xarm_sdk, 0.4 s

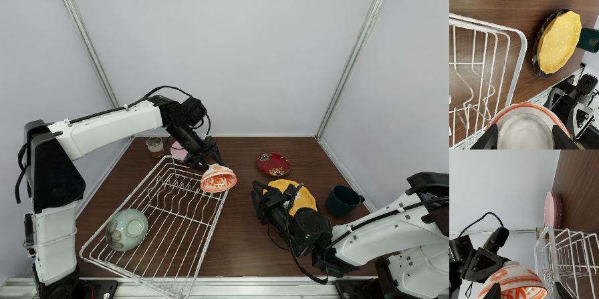R 228 -90 163, 88 47 0, -1 0 -100, 44. L 293 36 196, -17 -62 -77, 2 -78 62, 48. Camera -87 6 582, 77 0 -63, 0 -100 0
right.set_servo_cartesian([228.4, -90.3, 162.6, -90.3, 0.4, -62.0])
right.set_gripper_position(400)
left.set_servo_cartesian([292.7, 35.5, 196.3, 140.9, 8.6, -5.1])
left.set_gripper_position(440)

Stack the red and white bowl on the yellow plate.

right.set_servo_cartesian([228.4, -90.3, 162.4, -90.3, 0.4, -62.0])
right.set_gripper_position(399)
left.set_servo_cartesian([318.2, -10.9, 209.1, 128.9, 21.4, -1.0])
left.set_gripper_position(59)
